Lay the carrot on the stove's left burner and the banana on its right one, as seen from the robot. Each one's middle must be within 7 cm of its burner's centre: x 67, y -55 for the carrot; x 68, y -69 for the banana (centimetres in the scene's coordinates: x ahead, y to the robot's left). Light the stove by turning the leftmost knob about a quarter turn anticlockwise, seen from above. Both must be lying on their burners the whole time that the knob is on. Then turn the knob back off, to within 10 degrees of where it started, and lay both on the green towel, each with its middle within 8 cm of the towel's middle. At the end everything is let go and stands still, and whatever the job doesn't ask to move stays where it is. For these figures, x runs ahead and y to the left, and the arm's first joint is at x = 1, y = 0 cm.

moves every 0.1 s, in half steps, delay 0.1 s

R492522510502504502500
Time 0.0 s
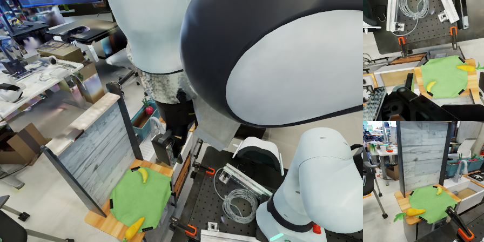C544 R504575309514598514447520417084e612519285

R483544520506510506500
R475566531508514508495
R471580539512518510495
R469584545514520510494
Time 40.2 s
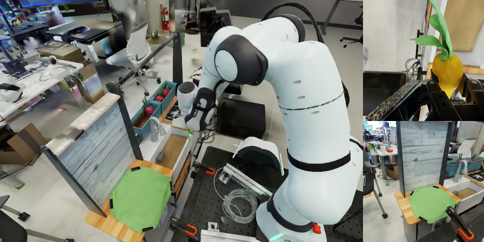C544 R509686436505595531403498522027e544541352

R481526609502490502490
R479528611500490502490
R475528611500488500490
R471528611500488500490
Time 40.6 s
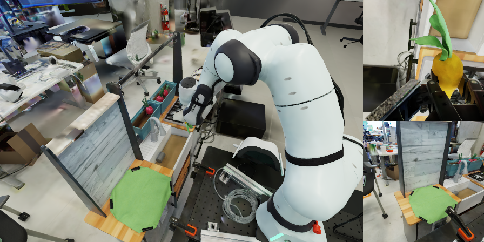C544 R508687450502594533402495518027e546547359

R465530609500488502490
R461532607500488502490
R459532607500486502490
R457534607500486502490
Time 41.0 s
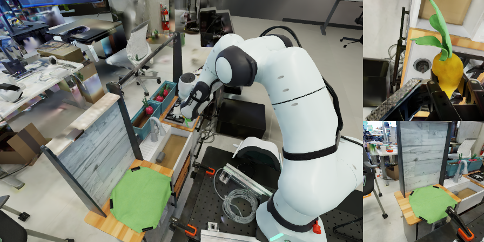C544 R505688464498594534401494511027e549555366

R455534607500486504490
R455534607500486504490
R457544605500488504490
R459552603500488504490
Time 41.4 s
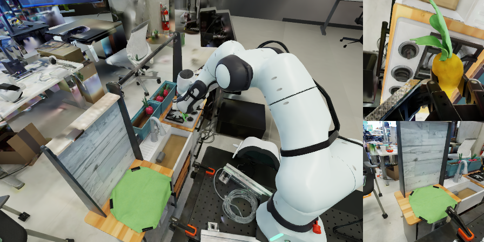C544 R500690477494593535400492504027e551565373

R460570593500490504490
R466582581500490504490
R474574561500494504490
R481574544
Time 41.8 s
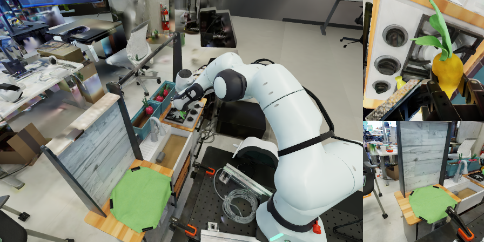C544 R495696488491593536400491498027e552580377

R487568532
R489560524
R491554520
R492544516
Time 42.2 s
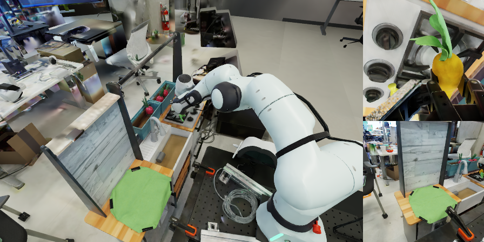C544 R494704491489593536401490497027e552592378

R494538512
R494534508
R496530506
R496528504
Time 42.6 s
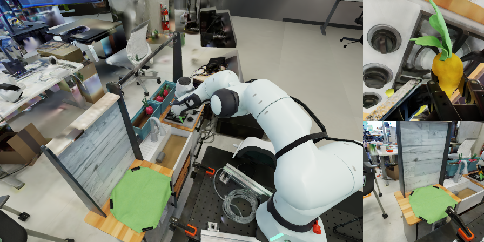C544 R494708493489592537401489497027e552598378

R496528502
R496526502
R496524500
R496522500
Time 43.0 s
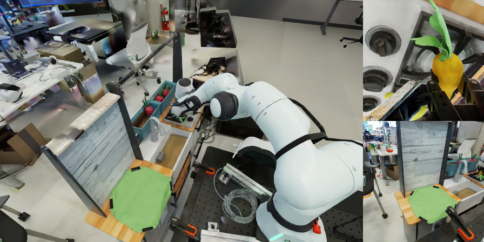C544 R494710493489592537401489497027e552601378

R496520500
R496516498
R496514498
R496514498
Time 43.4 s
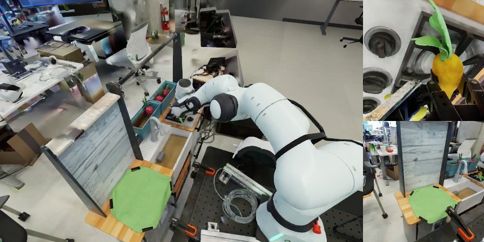C544 R494711494489592537401489497027e552602378

R496514498
R496512498
R496508500
hold
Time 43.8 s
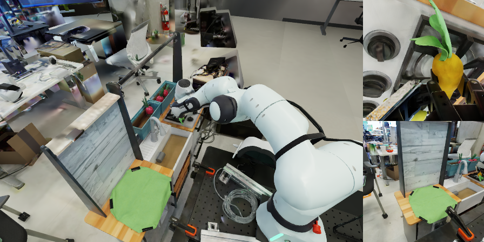C544 R493713493489593535401489497027e552604378

hold
hold
hold
hold
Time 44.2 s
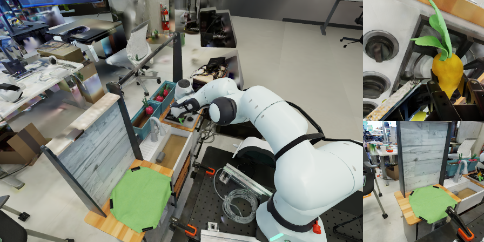C544 R493713493489593536401489497027e552606377

hold
hold
R502498498500498500533
R502498498500498500533
R502498498500500500533
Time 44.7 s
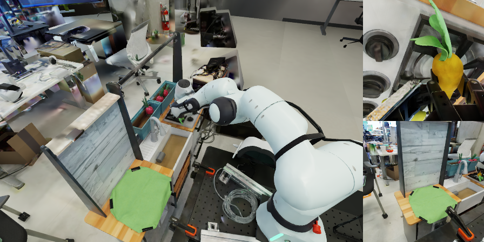C544 R493713493489593536401490497030e552606377

R502498498500500500525
R502498498500500500516
R502498498500500500506
hold
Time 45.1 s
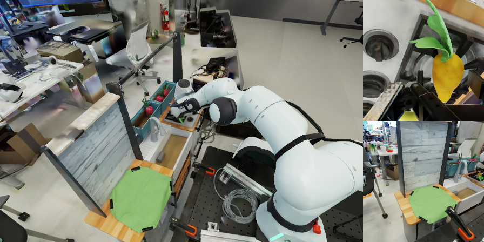C544 R493713493489593536401490497060e552606377

hold
hold
hold
hold
hold
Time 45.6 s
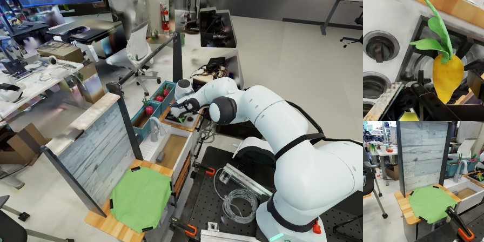C544 R493713493489593535401490497059e552605377

hold
R500496502
R500490502
R500476502
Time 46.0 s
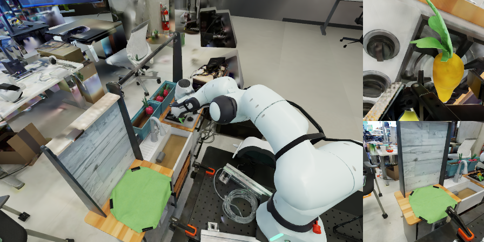C544 R493713493489593535401489497059e552604378

R500464500
R508442496496502498500
R518426492492504496500
R546436481480512493500
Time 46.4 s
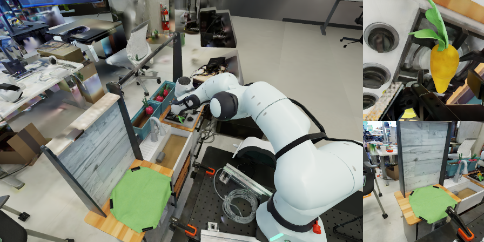C544 R493707494489593536401489496059e552599378

R571452470466520489500
R581478462462524487492
R575496462466522489492
R561510466472518491494
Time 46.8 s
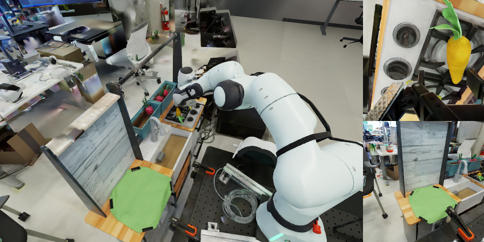C544 R503700492496597524400494505054e554590379

R537514473480512495500
R527516477486510496477
R520516481490508498477
R520516483492506498479
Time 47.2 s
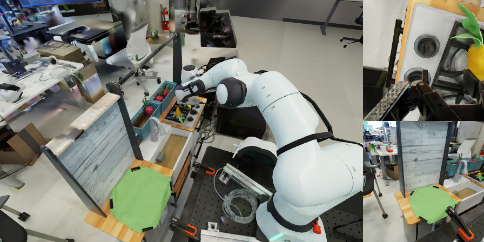C544 R510702488500599516401498510043e556589380

R518514486494506498489
R518512488494506500500
R516508490496506500500
R516508492496506500500
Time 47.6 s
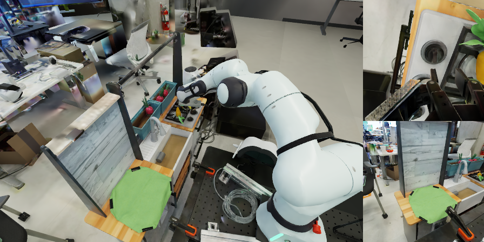C544 R513704487501599514401499511027e557589381

R514506492496506500500
R508504496
R502502498
hold
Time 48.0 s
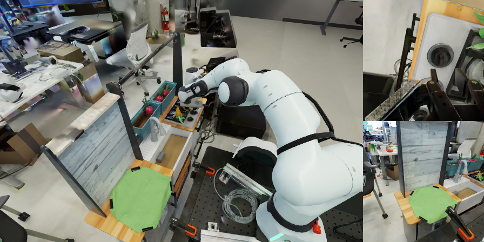C544 R515706486502599512401500512027e558588381

hold
hold
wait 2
R498508500
R498518502
